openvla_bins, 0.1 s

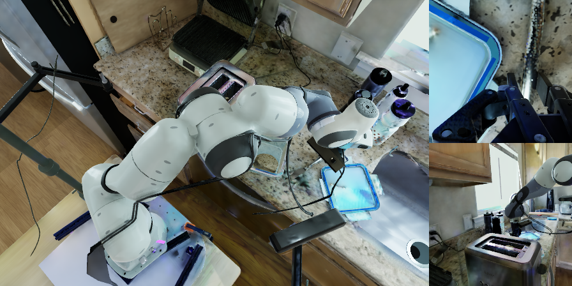R 423 54 1054, 1 45 89, -55 -74 38, 27. Camera 984, -1 -45 -90

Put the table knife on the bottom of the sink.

128 128 128 128 128 128 79
